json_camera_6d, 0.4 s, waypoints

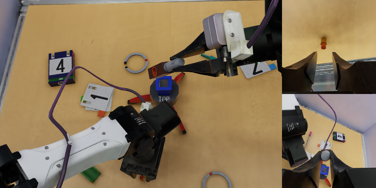R 63 -53 557, -96 18 21, -17 -98 4, 18. L 3 196 800, 11 42 90, 96 18 -21, 32. Camera 854, -10 -43 -90
{"right": {"position": [0.063, -0.053, 0.557], "rotation": [-0.214, -0.005, -0.977, -0.170, -0.985, 0.042], "gripper": 0.018}, "left": {"position": [0.003, 0.196, 0.800], "rotation": [0.250, -0.891, 0.379, 0.961, 0.182, -0.206], "gripper": 0.032}}

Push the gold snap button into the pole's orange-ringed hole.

{"right": {"position": [0.063, -0.053, 0.557], "rotation": [-0.213, -0.004, -0.977, -0.170, -0.985, 0.041], "gripper": 0.004}, "left": {"position": [0.002, 0.204, 0.814], "rotation": [0.244, -0.883, 0.401, 0.965, 0.181, -0.189], "gripper": 0.032}}
